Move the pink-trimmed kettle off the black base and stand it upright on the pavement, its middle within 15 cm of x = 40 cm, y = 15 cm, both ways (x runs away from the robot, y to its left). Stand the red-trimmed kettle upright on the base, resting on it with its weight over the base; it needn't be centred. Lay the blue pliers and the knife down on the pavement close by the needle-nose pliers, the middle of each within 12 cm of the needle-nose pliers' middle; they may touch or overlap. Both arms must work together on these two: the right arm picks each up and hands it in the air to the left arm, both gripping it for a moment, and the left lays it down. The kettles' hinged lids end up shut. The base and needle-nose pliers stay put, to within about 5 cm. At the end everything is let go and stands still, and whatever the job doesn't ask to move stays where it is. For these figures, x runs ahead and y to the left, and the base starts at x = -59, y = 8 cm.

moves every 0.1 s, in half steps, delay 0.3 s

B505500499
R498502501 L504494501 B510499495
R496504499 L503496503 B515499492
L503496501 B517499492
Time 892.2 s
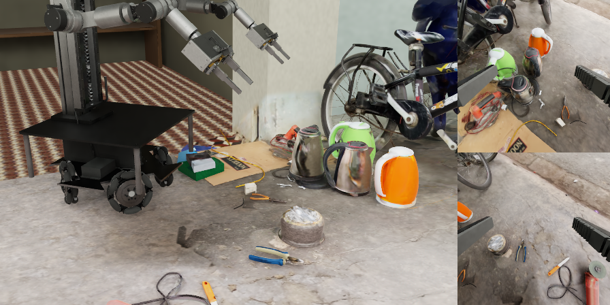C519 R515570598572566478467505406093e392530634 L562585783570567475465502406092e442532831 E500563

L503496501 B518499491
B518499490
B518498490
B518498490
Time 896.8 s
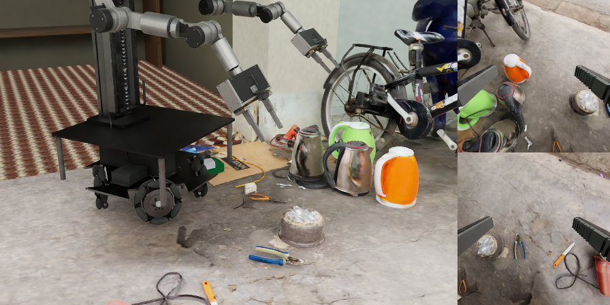C519 R533601585549585480447510416093e428526624 L602585735565567464450502413092e492532803 E500563

R490548610502488524500e551470531
R489534593499488519500e545470528
R489522575499488514500e534476525
R489514554497492511500e526480518
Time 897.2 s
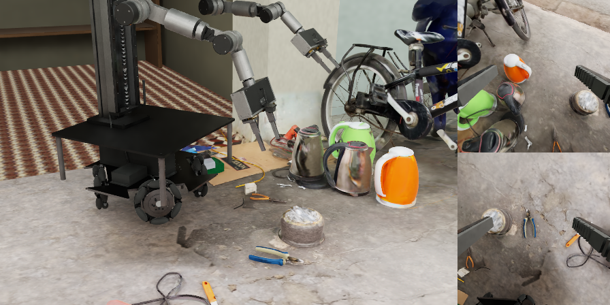C519 R534616612533594488452506413093e441520631 L602585735565567464450502413092e492532803 E500563

R493508529497496506500e515488510
R499502510e506494503
hold
hold
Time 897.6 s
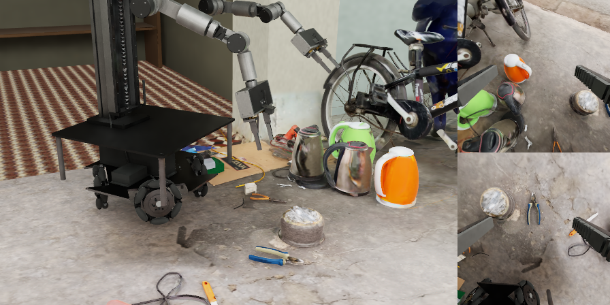C519 R531621627523597489458499409093e449515636 L602585736565567464450502413092e492532803 E500563

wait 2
R500512500 L494510497499496503500
R500524500 L489520492499492507500
R500526500 L486522492499492507500
R502524499 L486520492499492507500
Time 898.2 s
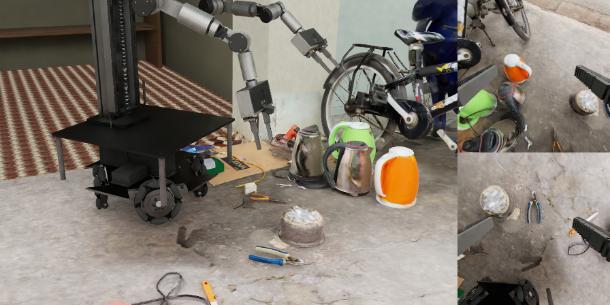C519 R531622627523597488458499409093e450514636 L602585736565567464451501413092e492532802 E500563

R500526500 L485520490499492507500
R506524499 L485520490499492507500
R503530501 L486524492499492507500
R500530500 L488526491499490507500
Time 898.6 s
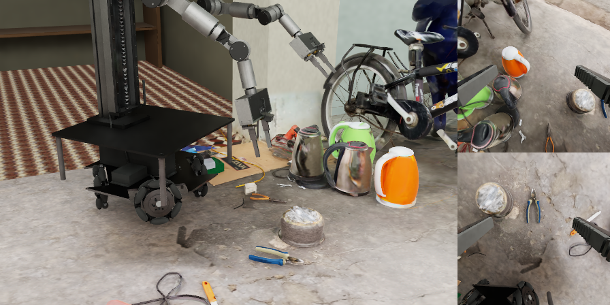C519 R531627626523597488458499409093e456511633 L599590734563571468457498410092e489534796 E500563

R500530500 L487524489500490509500
R501530502 L485524490499492507500
R501530502 L486524492499492507500
R500530500 L486524492499492507500
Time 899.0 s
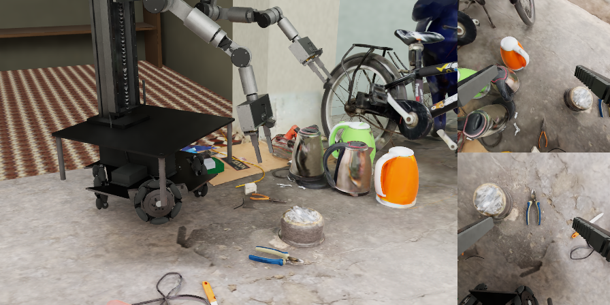C519 R532633627523597488458499409093e457515633 L596595732560575473464496407092e487539790 E500563

R500530500 L488524491499492507500
R500530500 L486524492501492506500
R500530500 L485524490501492506500
R500530500 L485524490499490507500
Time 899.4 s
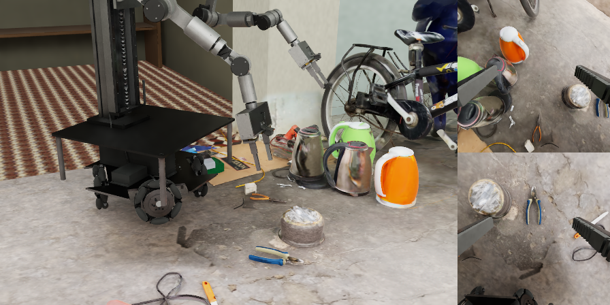C519 R531640627523597488458499409093e457521633 L593600731558578477470494405092e486544784 E500563

R501530502 L488522491499490507500
R501530502 L486524492499492507500
R500530500 L486524492499492507500
R500530500 L485524490499492507500
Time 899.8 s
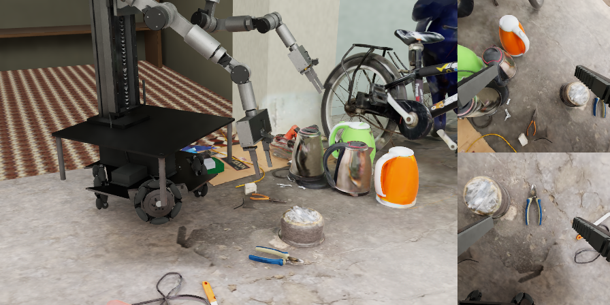C519 R531645627523597488458499409093e457526633 L590604729555581481477493403092e485549777 E500563

R500530500 L487524489499492507500
R500530500 L488524491499492507500
R502530499 L486524492499492507500
R500530500 L485524490499492507500
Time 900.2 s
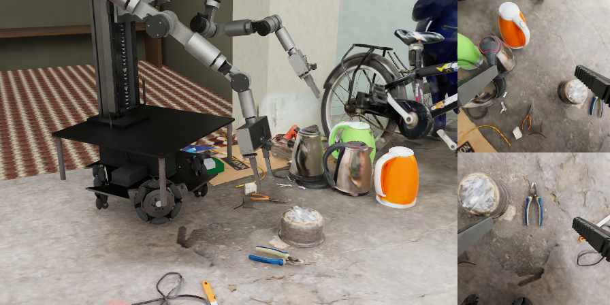C519 R531651627523597488458499409093e457531633 L587608727553583483483491402092e484553773 E500563

R501530502 L485524490499490507500
R501530502 L486524492499490507500
R500532500 L488524491499492507500
R500530500 L487524489500492509500
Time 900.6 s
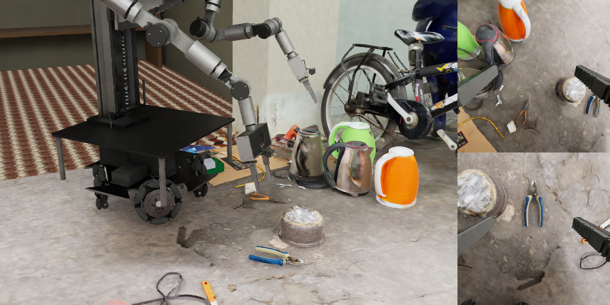C519 R531656627523597488458499409093e458537633 L584612725549586486490490401092e484557767 E500563

R500530500 L485524490500492509500
R500530500 L486524492499492507500e512530498
R500530500 L486524492499492507500e514532501
R500532500 L486524492499492507500
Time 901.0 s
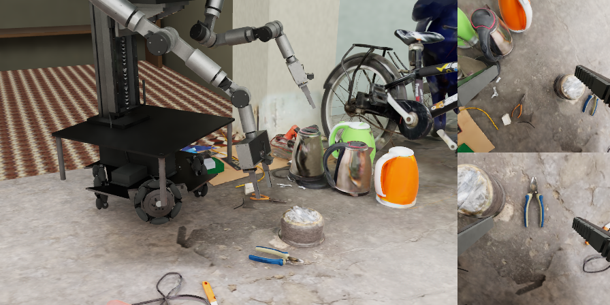C519 R531663627523597488458499409093e458544633 L581617722544589489497489401092e485561762 E500563

R501530502 L488524491499492507500
R501530502e505522497 L488524491499492507500
R500530500 L485522490499490507500e512526498
R500530500 L485524490501492506500e517530502
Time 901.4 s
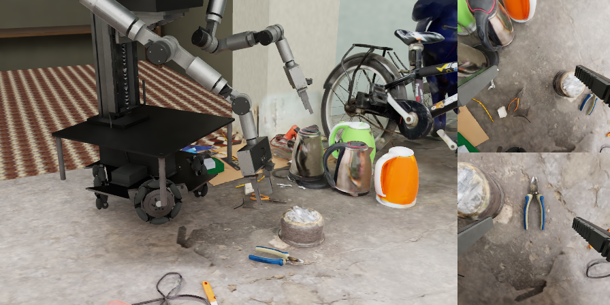C519 R532668627524596488458499409093e458549633 L578621721540591492504489401092e487566760 E500563

R502530499 L488524491501494506500
R500530500 L486524492499492507500
R500530500 L486524492499490507500
R500530500 L486524492499490507500e518528499
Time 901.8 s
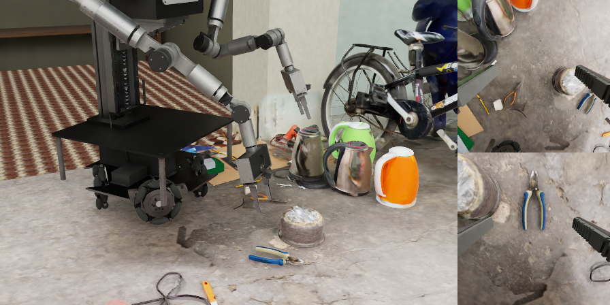C519 R533674627524596488458499409093e458555633 L575627719535594495512490401092e489571758 E500563

R500530500 L488524491499492507500e521532505
R501530502 L489524492499494507500
R501532502 L486522492499492507500
R500532500 L485524490499492507500
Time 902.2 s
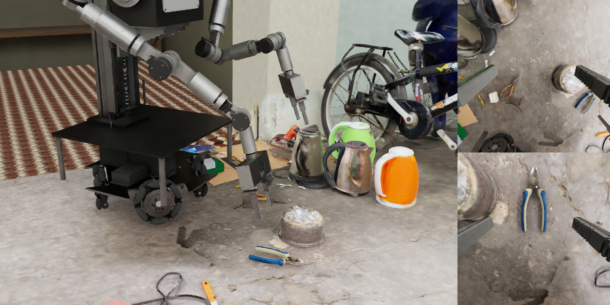C519 R532680627524596488458499409093e458560633 L572631717530595496519490402092e491575755 E500563

R500530500 L487524489499492507500e518526499
R500530500 L486524492499490507500e523528504
R500530500 L487524493501492506500
R501530502 L488524491501492506500
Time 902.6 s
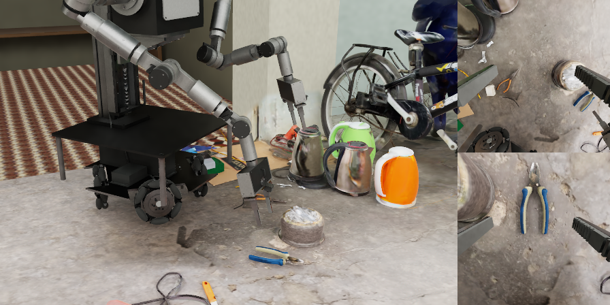C519 R532686627523596488458499409093e458566633 L569635715525597497525491404092e493580753 E500563

R501530502 L485524490499492507500
R500528500 L487522489499492507500e518524499
R500518500 L493514495500496504500e522520511
R500516500 L494512497500496504500
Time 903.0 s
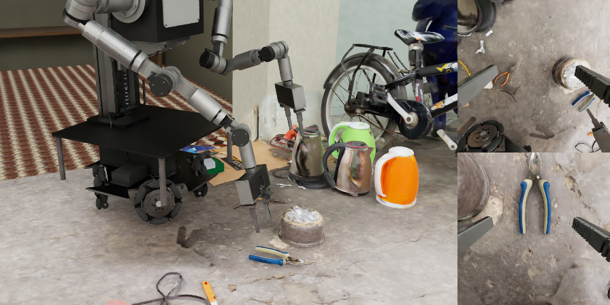C519 R532693627523597488458499409093e459572633 L566640713520598499532493406092e496585752 E500563

R500520500 L490516494498494505500
R501520502 L493516495500496504500
R501518502 L493514495500496504500
R500516500 L492514493499494503500e515518507
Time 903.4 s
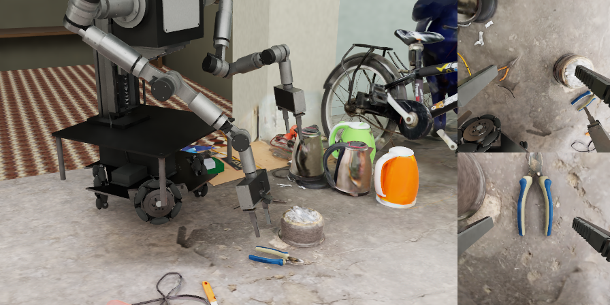C519 R532696627523597488458499409093e459575633 L564643712516599500536494407092e499588752 E500563

R500516500 L493514495499494503500e517520511
R502514499e501512502 L495510498
R502514499e499516503 L495512496500498504500
R500512500 L495510496
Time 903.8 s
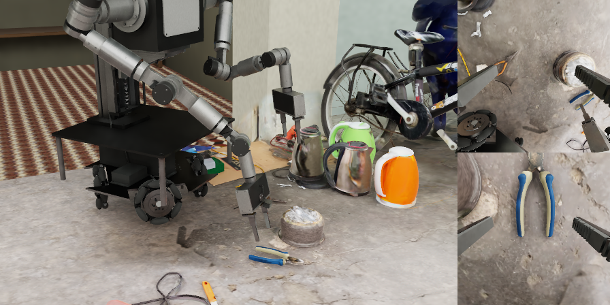C519 R531700627523597488458499409093e460578633 L562646710512599500541495409092e500591751 E500563

R501510502 L496508497501496502500
R501512502 L496510497e512510509
R500510500 L495506496499498503500e516514509
R500510500 L494508497
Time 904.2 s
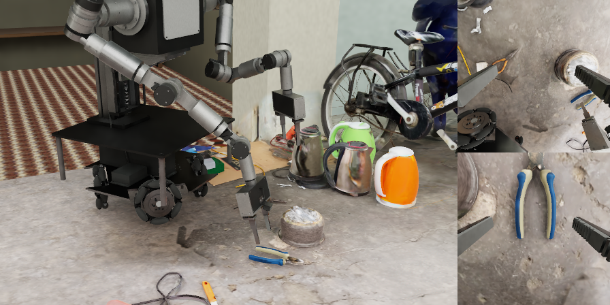C519 R531702627523597488458499409093e460580633 L561648710511599501542496409092e502593751 E500563

R500506500 L497506499
R500506500 L497506499501498502500
R500508500 L496506497499496503500
R501510502 L496508497e512512505
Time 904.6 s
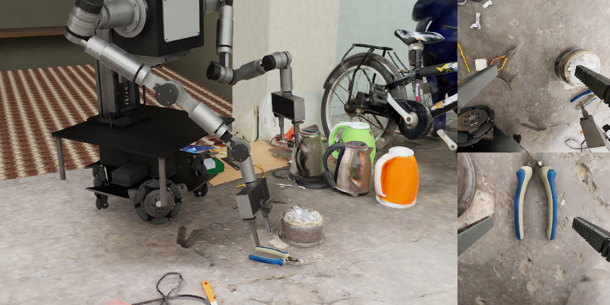C519 R532704627523597488458499409093e460581633 L560649709509600501543497410092e503594751 E500563

R501512502 L496508497499498503500e514510508
R500510500 L496508497501496502500
R500510500 L496508497501496502500
R500508500 L496506497
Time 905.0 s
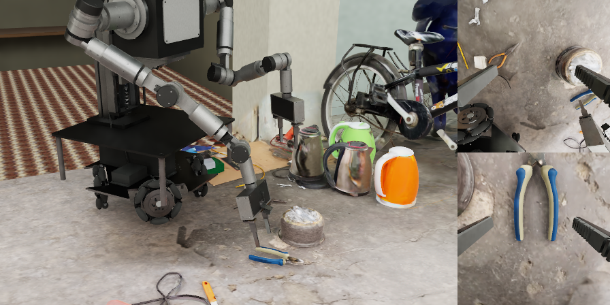C519 R532705627523596488458499409093e461582633 L559650709508600501545497411092e504596751 E500563

R500506500 L499504498
hold
hold
hold
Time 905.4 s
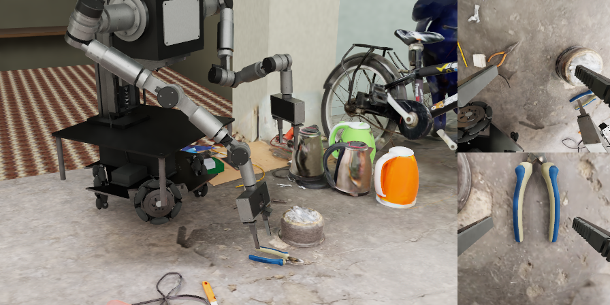C519 R532706627523596488458499409093e461584634 L559651708507600501547498412092e505597751 E500563

R497512499 L494512497497500504500
R493522499 L489522492498500508500
R493528499503500501500 L488526491498502508500
R495528498 L488522491497502506500
R498530496 L487524489498500508500
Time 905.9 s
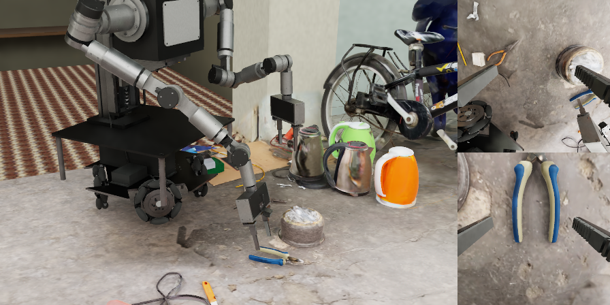C519 R532707627524596488458499409093e461585634 L558652708505600500547498412092e505597751 E500563

R502528499 L487526489498500508500e515528503
R504528498 L488526491497502506500e515532506
R505526497e496538500 L487526493497502506500
R504524498e494534501 L488524491498500508500
